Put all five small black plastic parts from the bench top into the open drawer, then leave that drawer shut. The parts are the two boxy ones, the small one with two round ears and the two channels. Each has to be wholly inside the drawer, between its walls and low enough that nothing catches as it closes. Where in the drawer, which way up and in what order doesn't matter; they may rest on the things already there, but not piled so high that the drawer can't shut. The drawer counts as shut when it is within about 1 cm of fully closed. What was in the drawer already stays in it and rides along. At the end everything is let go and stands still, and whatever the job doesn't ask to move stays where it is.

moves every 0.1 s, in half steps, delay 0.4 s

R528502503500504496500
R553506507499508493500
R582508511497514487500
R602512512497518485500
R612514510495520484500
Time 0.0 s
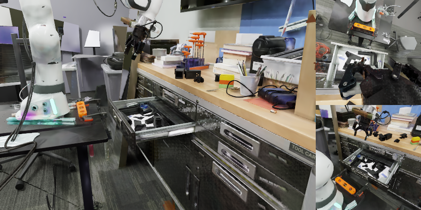C518 R460533553456590496450478584083e392424506

R591512506495516488500
R593510507493516487500
R599510508494516486500
R609510511493518483500
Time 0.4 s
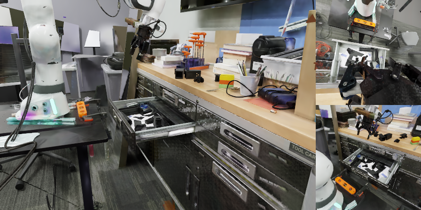C518 R470534555461592500454481587083e396425508

R593508507494516486500
R595510508494516486500
R599510508494516486500
R608510508495518484500
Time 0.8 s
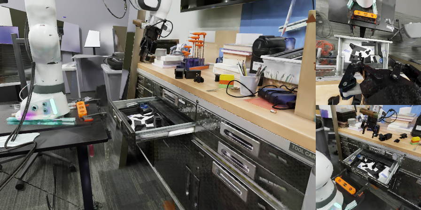C518 R482536556467594501459485590083e402427510

R594510505494516486500
R596510506494516486500
R600510506494518486500
R610510509495518484500
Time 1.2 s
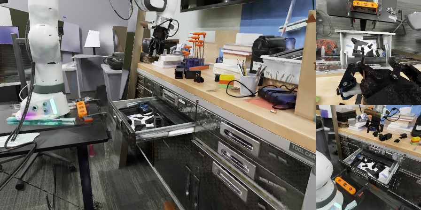C518 R495537558473596502465488593083e409430512

R596510506494516486500
R598510505494516486500
R602510507495518484500
R610510509493518483500
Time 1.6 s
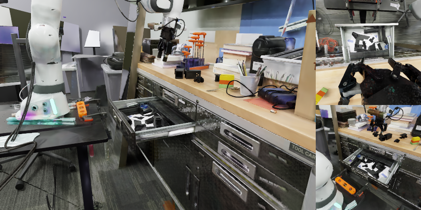C518 R507538559479598503471491595083e415433515

R596508506494516486500
R597510507494516486500
R597510507494516486500
R595508508494516486500
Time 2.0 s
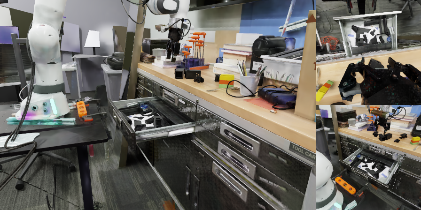C518 R519539560486599503478494597083e421437517

R587508506494514486500
R572506505495512488500
R561506504495510488500
R555502503496510491500
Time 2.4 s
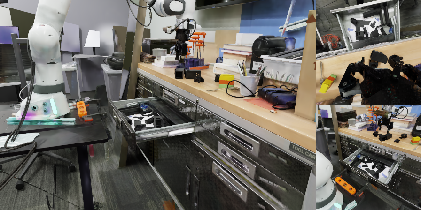C518 R530541562491600502485496599083e427442520

R548502502496508491500
R544500502496508491500
R540500500496506491500
R538500500496506491500
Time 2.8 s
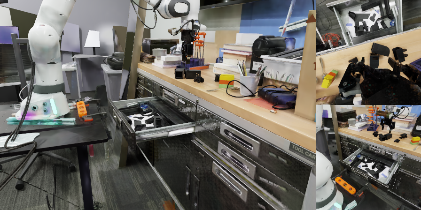C518 R537542562494600502488497599083e431445521

R537502499495506493500
R534502499495506493500
R528502498495506493500
R521500498496504495500
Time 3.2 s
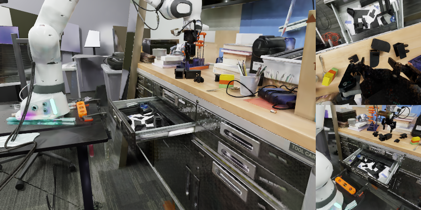C518 R542542563497600502491498600083e433448522

R519498498496504495500
R517498497496504495500
R514498498496502495500
R510498498
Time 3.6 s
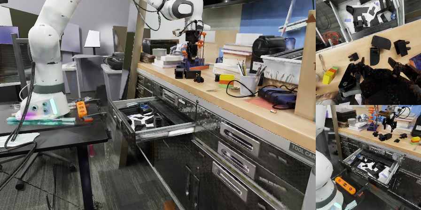C518 R544542563498600502492498600083e434449523

R507500499
R504500500
hold
hold
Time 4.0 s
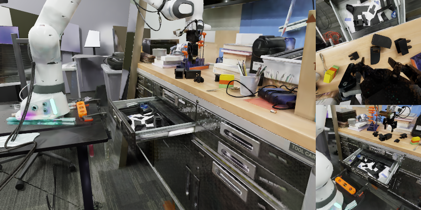C518 R545542563499600501493499600083e435450523

hold
hold
hold
R500522504500498500500
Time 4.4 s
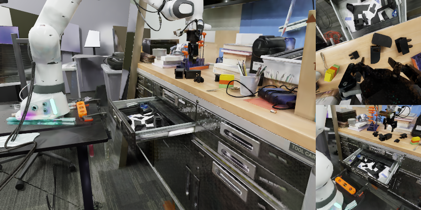C518 R546542563500600500493500600083e435450524

R502544510500494500500
R500562509
R499574506
R495566502
R490552497
R488534496
R486520497
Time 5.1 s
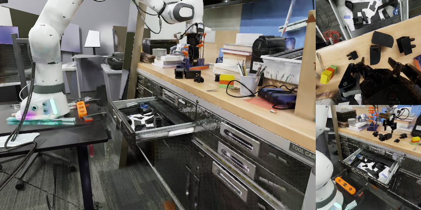C518 R547549564501600499493501600083e437452525

R486508497
R486504497
R487502498
R487502498
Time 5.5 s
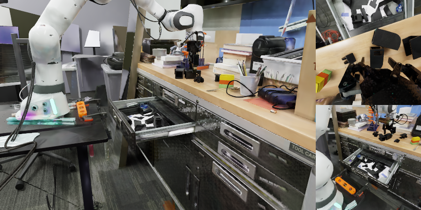C518 R547556564501600499492501600083e438455526

R487502498502496501460
R487502498502496501460
R487502498502496501460
R489498499502496501460
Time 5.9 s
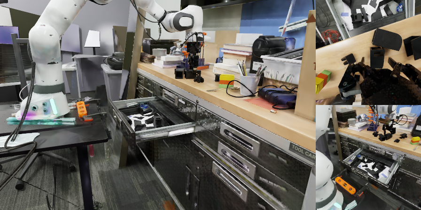C518 R547557564501600499492501600083e439455526

R489494499502496501460
R491492500502498501460
R493474501502500501460
R497458501502500501460
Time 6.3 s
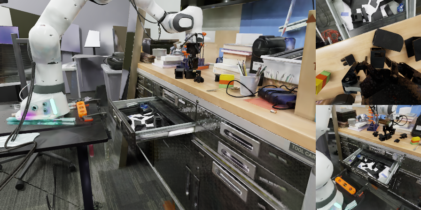C518 R547558564501600499491501600054e438455526

R496432498502500501460
R491412495
R480414490
R473424486
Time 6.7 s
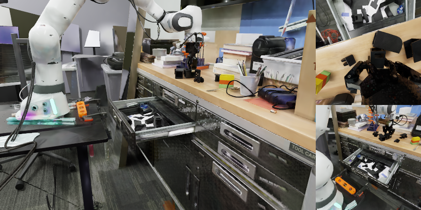C518 R546556564501600499490501600045e437453525

R475454487499502506490
R480480487497502505490
R485498490497500505490
R490506493496500507490
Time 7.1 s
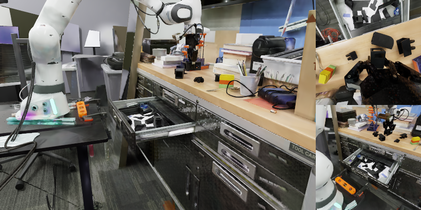C518 R545543564503600501490499600045e434449524

R494506495497500505490
R496502495
R500502496
R502500496
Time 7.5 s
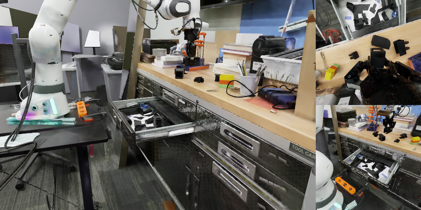C518 R543541563502600501490499600045e432446523

R504500497
R507498499
R506498501
R508500502
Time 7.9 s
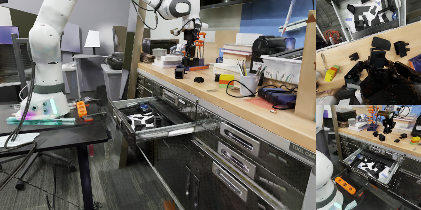C518 R542541563501600500490500600045e432446523

R505502503
R505504503
R504506502
R504504502
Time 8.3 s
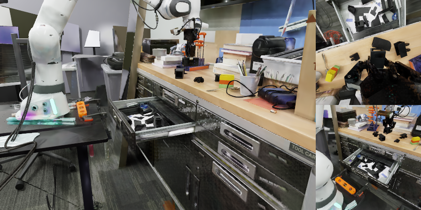C518 R542540562500600500490500600045e432446522

hold
hold
hold
hold
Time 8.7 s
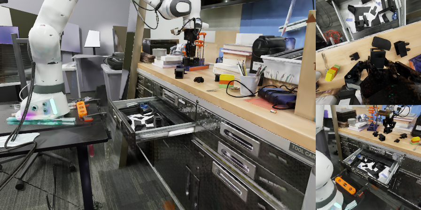C518 R543541563500600500490500600045e432447523

hold
R476494490500506500490
R454488481500512500490
R426486469500520500490
R404482460500526500490
R390480455501528498490
R412482466500522496490
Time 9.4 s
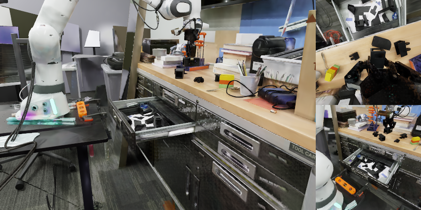C518 R543541563500600500491500600045e431446522

R408494464501522494490
R406506465501524494490
R397516460501528494490
R414514467502524492490
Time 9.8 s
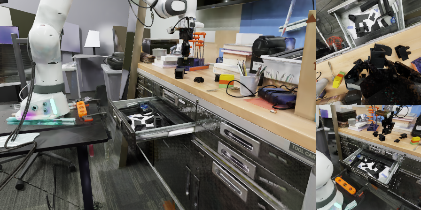C518 R533539558497600499500501600045e426441520

R414520467502524492490
R411526468502526492490
R404536464502528492490
R421528471502522492490
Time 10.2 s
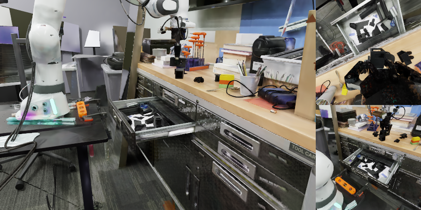C518 R523540554497600499509502600045e418435516

R422536471504522493490
R424542472504524493490
R421552471504528493490
R433542477504524493490
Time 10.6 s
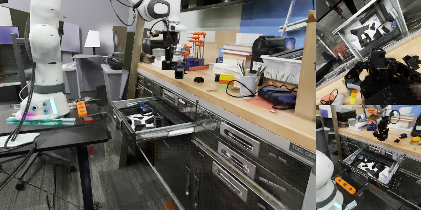C518 R511545549497600498520502598045e410431513

R435546478502524492490
R437552479502526492490
R433562477502528492490
R445550481504522493490
